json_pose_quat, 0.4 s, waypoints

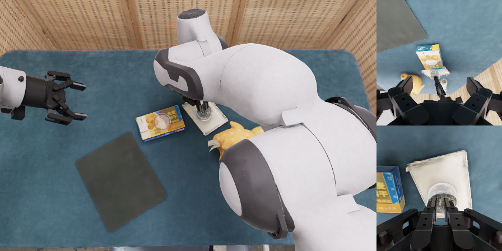R 557 -53 56, -31 -14 -94, 40 -92 1, 12. L 491 289 191, 16 -69 -70, 97 23 0, 85. Camera 167 -16 874, 36 1 -93, 4 -100 1
{"right": {"position": [0.557, -0.053, 0.056], "rotation": [0.038, 0.965, 0.198, -0.166], "gripper": 0.012}, "left": {"position": [0.491, 0.289, 0.191], "rotation": [0.302, 0.574, 0.722, -0.239], "gripper": 0.085}}

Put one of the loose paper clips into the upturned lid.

{"right": {"position": [0.561, -0.053, 0.055], "rotation": [0.037, 0.965, 0.198, -0.167]}, "left": {"position": [0.491, 0.290, 0.191]}}
